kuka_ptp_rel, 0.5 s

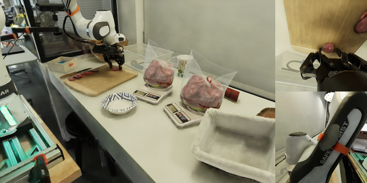R joints 24 40 -5 -113 8 164 -7, 612 210 27, 17 6 -98, -34 94 0, 68. Camera 1 -667 416, 59 66 -47, 73 -68 -3

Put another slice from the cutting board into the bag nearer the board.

PTP_REL {A1 0.09, A2 0.01, A3 -0.10, A4 -0.03, A5 0.25, A6 0.03, A7 -0.23}
GRIP(67.0)
